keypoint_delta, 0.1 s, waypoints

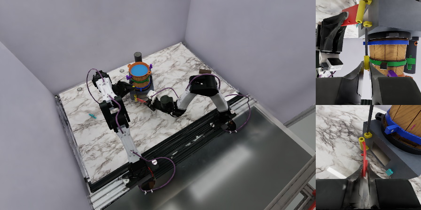R -83 895 587, -87 14 47, 45 -18 88, 8. L -159 782 615, 62 70 35, -49 1 87, 12. Camera 940, 0 85 53, 100 0 0

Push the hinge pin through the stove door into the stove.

R498501502504506506497511492 L500499500504500490493501511
